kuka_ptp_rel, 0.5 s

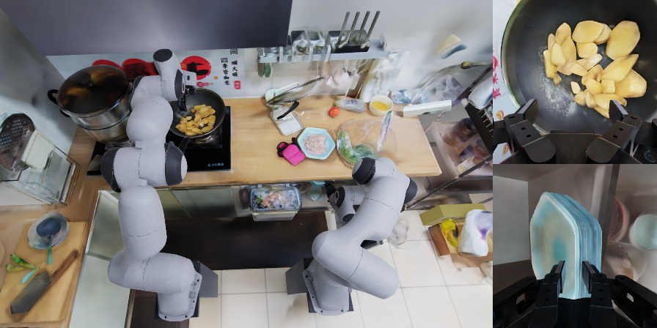R joints -34 78 6 -102 147 128 -144, 519 -478 82, 82 5 -58, -57 -9 -82, 23. L joints -9 34 10 -83 -7 128 48, 763 287 588, 20 -1 -98, -98 0 -21, 85. Camera -85 6 1531, 47 0 -88, -3 -100 -2

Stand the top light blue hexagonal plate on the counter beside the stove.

R: PTP_REL {A1 0.40, A2 -0.08, A3 -0.30, A4 -0.08, A5 0.18, A6 -0.19, A7 0.30}
L: PTP_REL {A1 -0.03, A2 0.00, A3 0.04, A4 0.00, A5 0.28, A6 0.00, A7 -0.11}
